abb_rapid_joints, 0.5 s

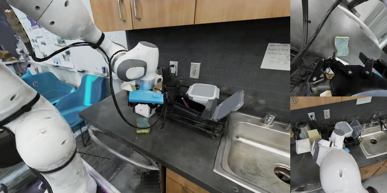R joints -11 -20 -2 -156 19 135 -59, 384 -45 119, 6 22 -97, -54 82 16, 82. Camera -64 -407 504, 71 53 -45, 57 -82 -7
MoveAbsJ [-11.4,-20.0,-1.6,-155.8,18.9,135.2,-59.4], vmax, fine, tool0;
g_MoveTo 82.3;

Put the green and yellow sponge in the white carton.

MoveAbsJ [-6.7,-14.9,-3.0,-160.9,25.3,150.3,-71.4], vmax, fine, tool0;
g_MoveTo 81.6;
